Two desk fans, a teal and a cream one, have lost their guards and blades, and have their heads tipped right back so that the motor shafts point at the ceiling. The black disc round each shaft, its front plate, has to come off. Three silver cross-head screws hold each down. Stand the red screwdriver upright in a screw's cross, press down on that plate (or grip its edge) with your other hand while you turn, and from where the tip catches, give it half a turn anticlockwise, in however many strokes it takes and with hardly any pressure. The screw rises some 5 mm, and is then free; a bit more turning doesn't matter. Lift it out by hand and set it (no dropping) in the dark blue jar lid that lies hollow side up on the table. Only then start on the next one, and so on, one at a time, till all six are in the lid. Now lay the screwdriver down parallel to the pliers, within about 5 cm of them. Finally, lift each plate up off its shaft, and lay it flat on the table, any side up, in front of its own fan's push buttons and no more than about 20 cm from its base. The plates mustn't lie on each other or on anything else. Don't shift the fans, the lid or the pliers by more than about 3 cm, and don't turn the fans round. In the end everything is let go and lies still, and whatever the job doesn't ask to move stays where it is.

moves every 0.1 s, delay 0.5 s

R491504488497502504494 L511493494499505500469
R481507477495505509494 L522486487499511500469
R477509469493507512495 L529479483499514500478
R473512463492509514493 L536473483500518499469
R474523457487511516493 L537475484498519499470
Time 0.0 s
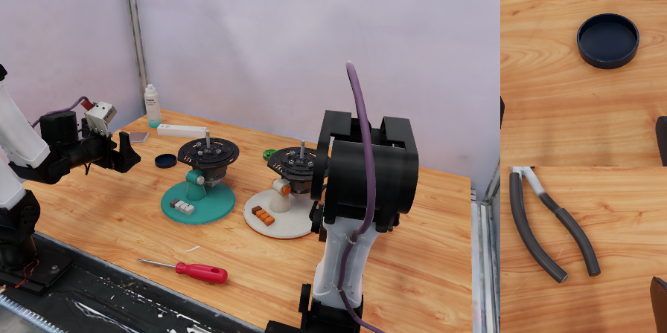C532 R564625415566523572576480438087 L413625471547511588588506452088

R476528457485512515495 L535481485496518500477
R473526459484513516500 L535480485496519501495
R472519462484515516500 L537476487496521501500
R476510470488514513500 L532477490497519500500
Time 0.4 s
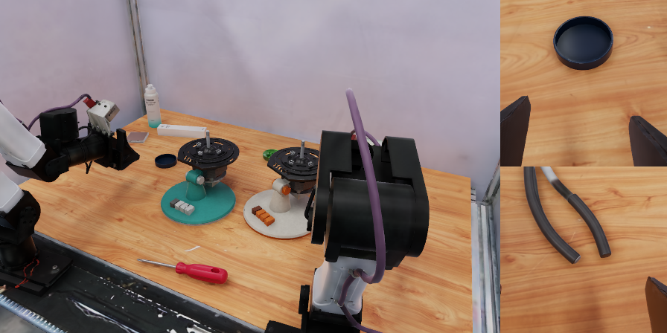C532 R557622411564527572576486437080 L419620467555511583583506444050

R474506472489515513500 L532474491498520500500
R472506473488516513500 L533475491498521500500
R476504478489515511500 L530477492498520501500
R473502480490516511500 L532475493499521501500
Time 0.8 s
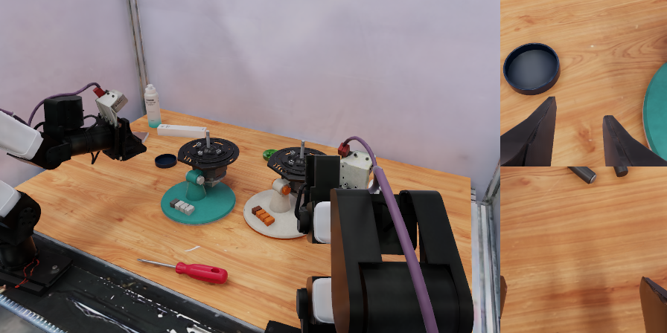C532 R546629402561547564575490435075 L428614463568513572573503431025

R473501479490517511500 L533476491498522501500
R475499482492514509500 L530479491498520500500
R472498483492514510500 L531476491498521500500
R469499482491514513500 L531475490498522500500
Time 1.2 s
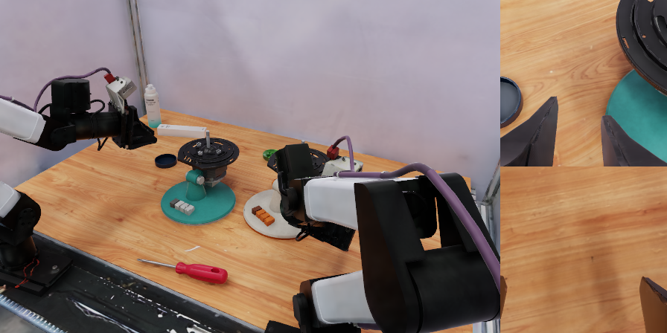C532 R534631398556562554573494432075 L437606463579514560560501420025

R470499484491512512500 L529476491499520500500
R465500484490512513500 L520483491500515500500
R463500482489513514500 L511493490500510500500
R467500483490511512500 L505498492500507500500
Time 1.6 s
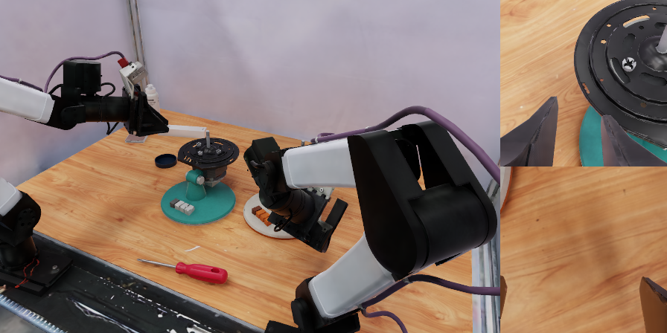C532 R525631395554573543566496425075 L444600463587515546547500412025

R465500483489511513500 L505496495500505500500
R463500482489511513500 L504495496501505500500
R467499484489510512500 L504495497501504500500
R463499484489510512500 L504494498502503499500
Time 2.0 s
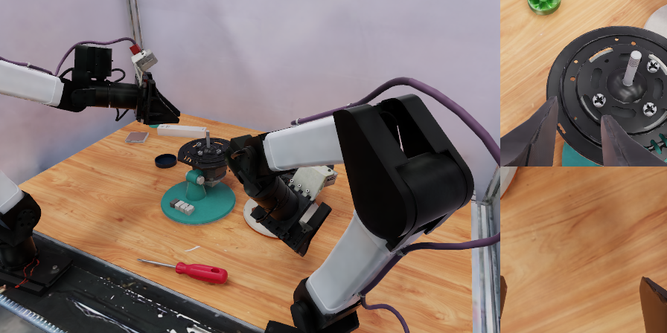C532 R513632393546582533559499419075 L451595462593516534535498406025

R462499483488511513500 L503495499
R466498484489509511500 L502497499
R464499484488509512500 L501498500
R466498484488509512500 L500498501
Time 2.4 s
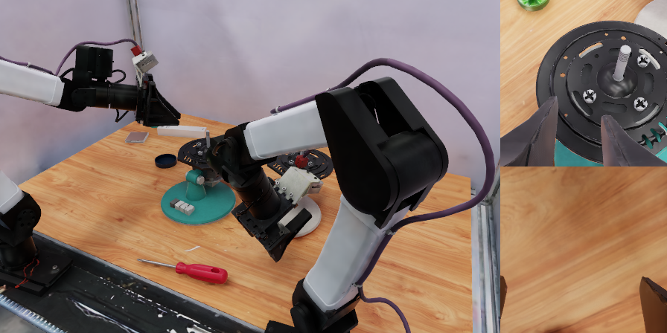C532 R501632391535591523553501415075 L451595461594516531532498405025

R466498484489509511500 L500498501
R476497486491506508500 L500498501
R480497488492506506500 L500498502
R483497490493505506500 L500498502
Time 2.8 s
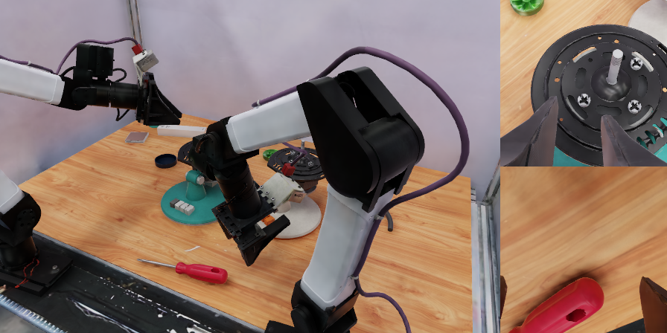C532 R490633389524596514546501411075 L452595460594516530530498405025

R482497492493505505500 L500498501
R484498492494504504500
R485497494495503504500
R487497494496503504500
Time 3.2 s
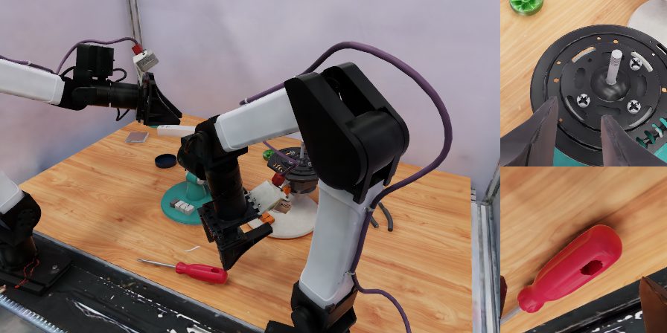C532 R482633387514599505541499409075 L452595460594516530530498405025

R487496495496503504500
R487496496497503503500
R487497496497502503500
R490497497497501502500
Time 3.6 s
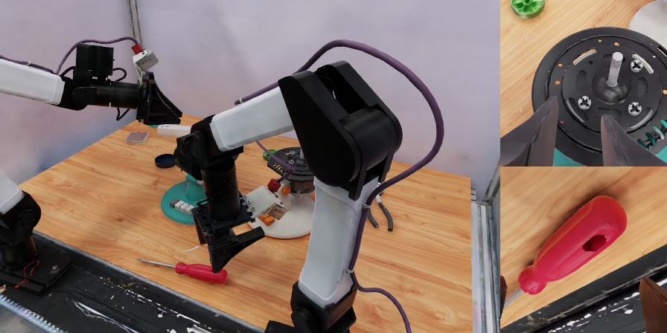C532 R478634385509600500537497407075 L452594461594515530530499405025

R494497497
R496497498
R497496498
R498496498
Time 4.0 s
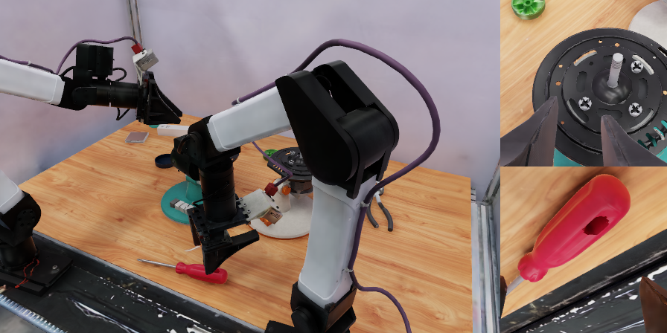C532 R475634385505600498535496407075 L452594461594515530530499405025

R498496499
R499497498
R501499496
R503501495
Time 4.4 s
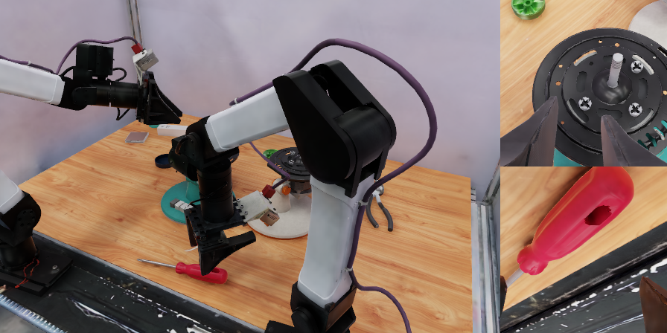C532 R473634385503600497535496406075 L452594461594515530530499405025

R504501496
R503500497
R502500499
hold
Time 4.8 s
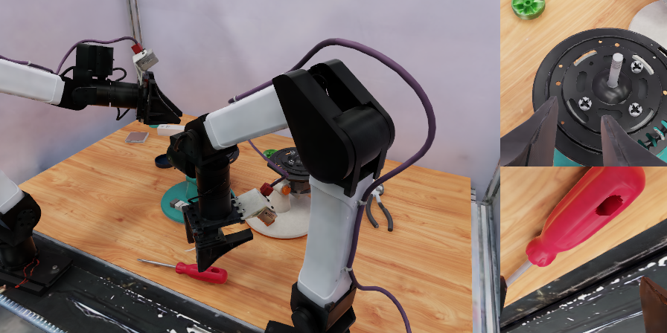C532 R472633385502600497535497406075 L452594461594515530530499405025

hold
hold
hold
R499510502501502500490
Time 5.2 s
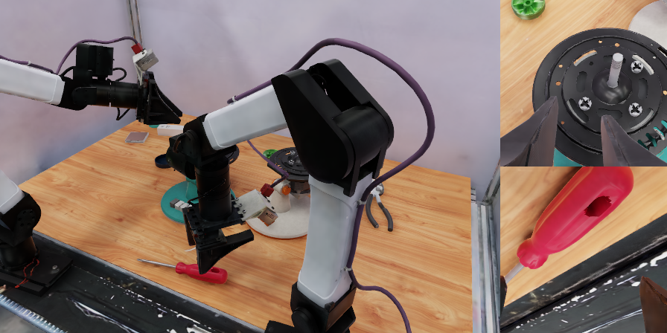C532 R473633384504600495535494406075 L452594461594515530530499405025

R498521504501503500490
R498528504501504500490
R499533503501503500500
R500529502
R499524504
R499518508502501501495
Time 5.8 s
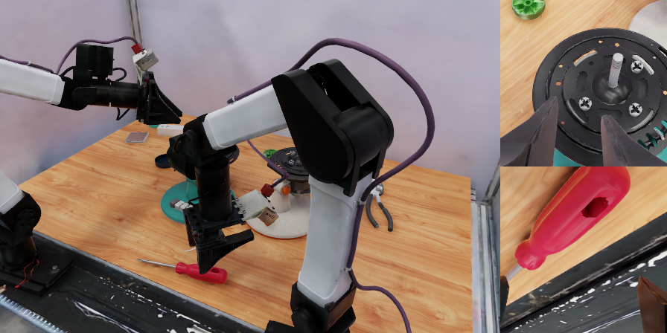C532 R473633384504600495534494406066 L452594461594515530530499405025

R500515512502501501495
R503511517501501501491
R504507520501500501494
R503504524502500501491
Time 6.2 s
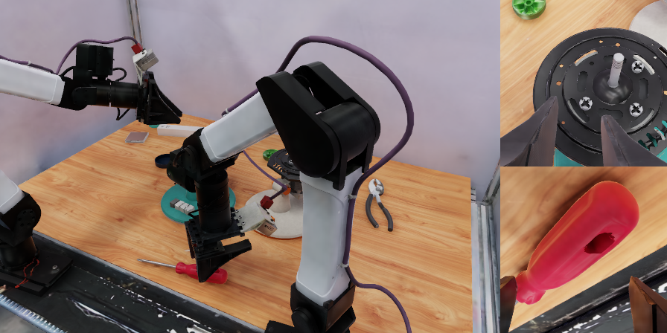C532 R473641385505600494532493406063 L452594461594515530530499405025

R501502527503499501494
R500502531505499500491
R501502532505499500494
R500502533506498500492
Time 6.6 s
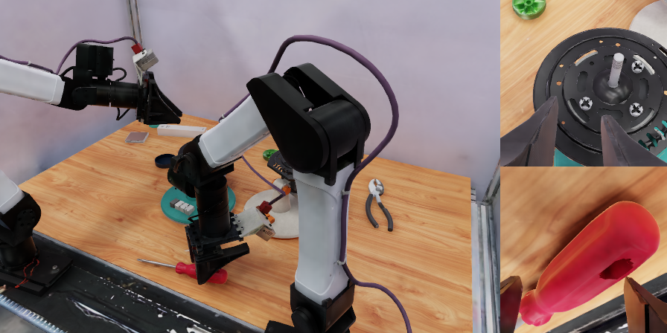C532 R473644386504600493531492405054 L452594461594515530530499405025

R500502532506498500495
R500501525505498500500
R500501523505498500495
R501501522505498500495
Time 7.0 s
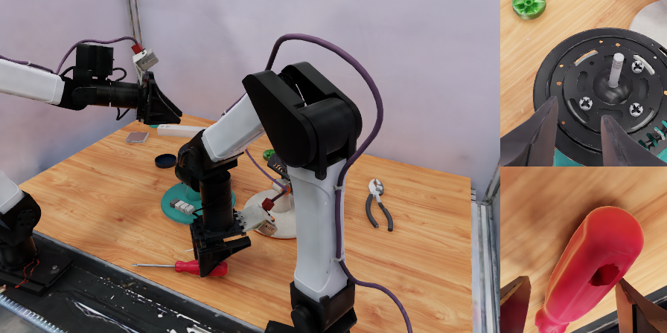C532 R473645392504599491530490405044 L452594461594515530530499405025

R501501522505499499500
R501501520504499499500
R501504516504499499500
R503506513504499499500
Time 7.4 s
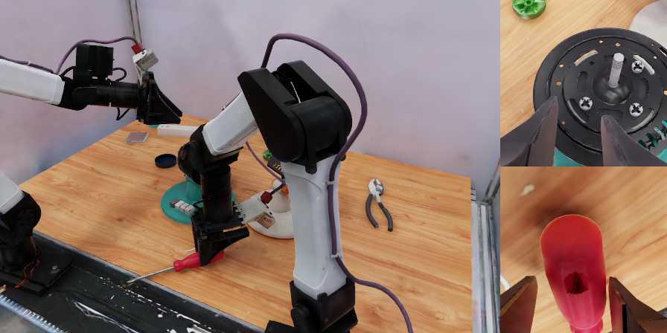C532 R473645397503600491531491405039 L452594461594515530530499405025

R504509511504499499505
R503511511505499499505
R503510510505500499500
R504508509504500499500
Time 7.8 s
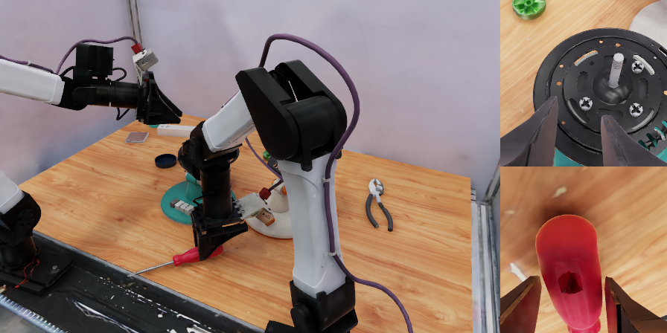C532 R472645400503600492531491405036 L452594461594515530531499405025

R505507507504500499500
R505507507504500499500
R505507507503500499500
R505507506503500499500
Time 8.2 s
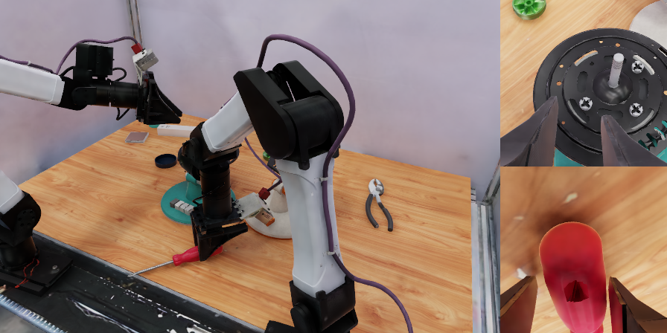C532 R472646401503600492532491406040 L452594461594515530531499405025

R505506505503500499500
R504505503
R502503502
R503503501
R503503501
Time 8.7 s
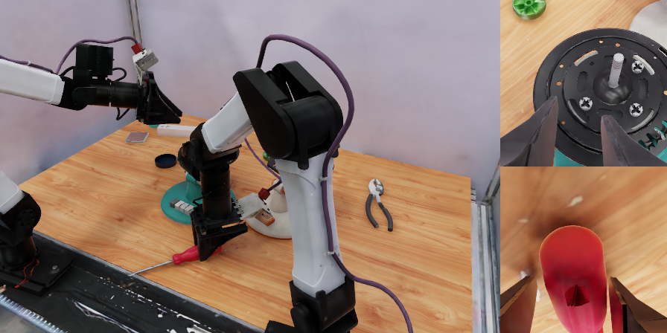C532 R472647402503600493531493405040 L452594461594515530531499405025

R501502500501497498494 L494503486500505499487
R498502499501494498494 L489506472500510497487
R499502499501494498495 L490505472500510497491
R499502499500496498465 L489502467502513495487
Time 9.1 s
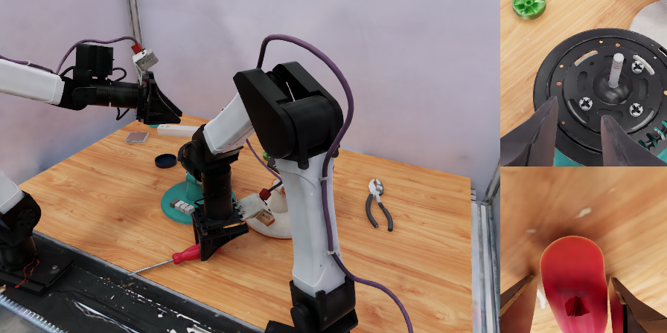C532 R472647402503600494532494405040 L452594461594515530531499405025

R500502500500497498465 L489501465503515494488
R500502500500499499472 L491503471502513495493
R500503500500499499473 L495498481503510495500
R500503500500499499473 L501494492503507496500
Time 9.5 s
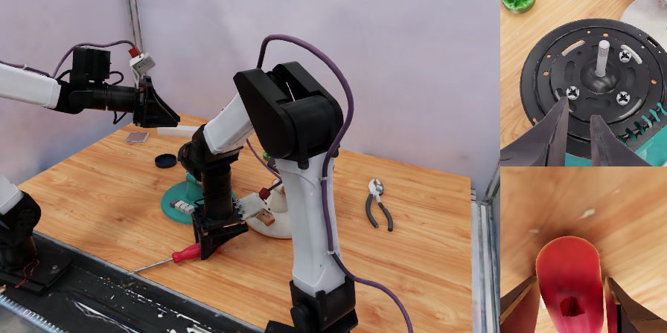C532 R472647402503600495535494406032 L449596454596514525526497403010

R500503500 L501497497503505498500
R500502500 L500498498502504499500
R500495500 L500499500502503499500
R500487500
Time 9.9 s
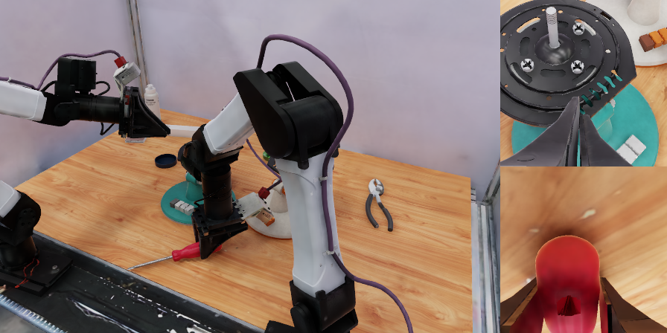C532 R472647402503600495535494407029 L446597447598511517518496402000

R502476503501499497490
R503466506502499496490
R509455511506497491490
R516448514510495487490
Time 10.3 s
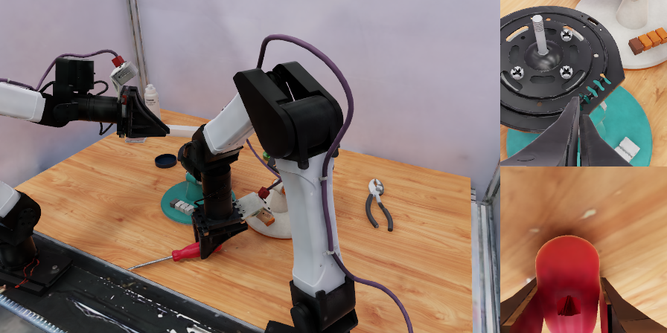C532 R472647402503600495536494407029 L446597447599509514514498401000

R517454509509495488490
R521451509511494486490
R522450509512492484490
R518456507510493486490
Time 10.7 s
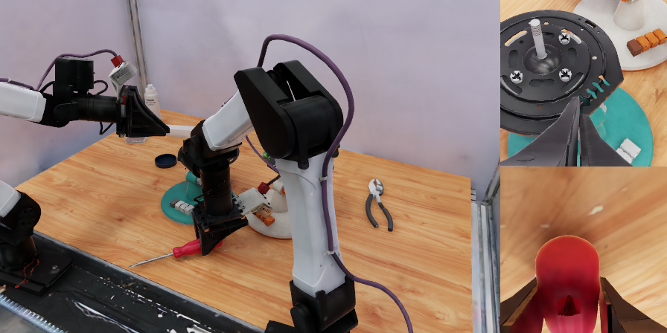C532 R473644405507600497536495407029 L446597447599508512513499401000

R519452509512492485490
R523449510513492484490
R520454508511492486490
R521449511513492485490
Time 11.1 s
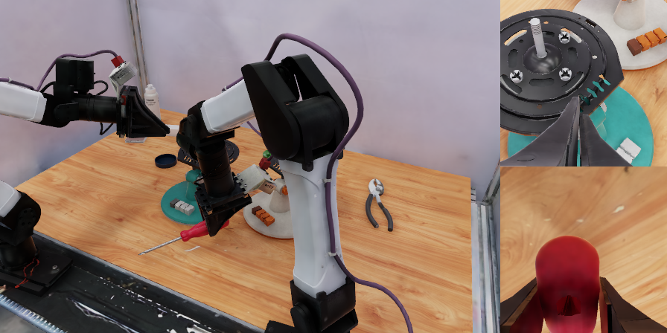C532 R478635409520598507538499408029 L446597447599508512513499401000

R523447512514492484490
R520452510512493486490
R520448512514492484490
R521444514515491483490
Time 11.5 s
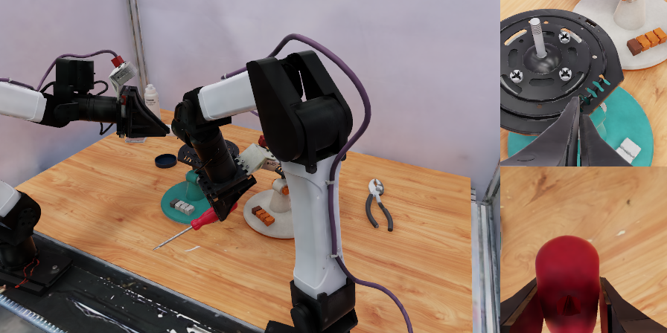C532 R483627413532593518544502410029 L446597447599508512513499401000

R517450511513492485490
R514445513515492484490
R512441515516492482490
R509448513514493485490
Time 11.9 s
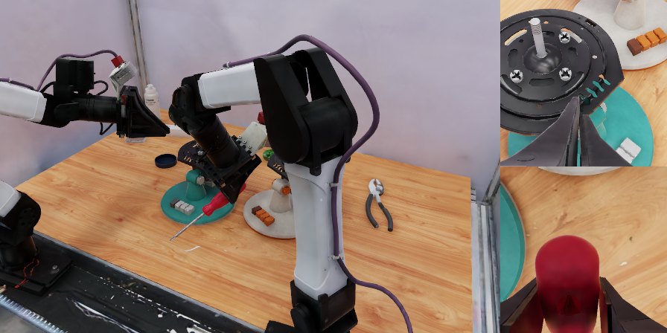C532 R488619417543586528549505413029 L446597447599508512513499401000

R505445515515493484490
R502446516515493482490
R500450514513494484490
R494451517513493482490
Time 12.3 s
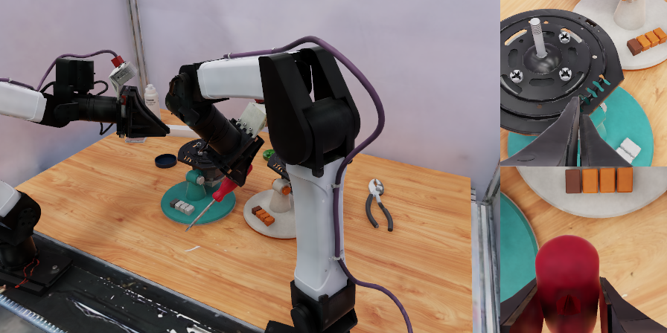C532 R491610421552576540555506417029 L446597447599508512513499401000

R492454517512494481490
R491455517512494481490
R486452517513494481490
R484451517513495481490
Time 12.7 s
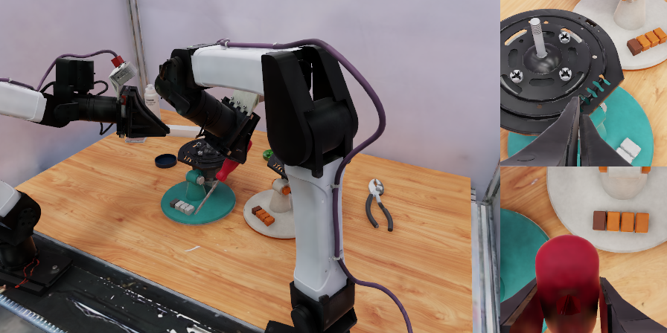C532 R490597427556563553561511422029 L446597447599508512513499401000

R481448519513495481490
R479449518513495481490
R480449516513495480490
R480447515513495480490
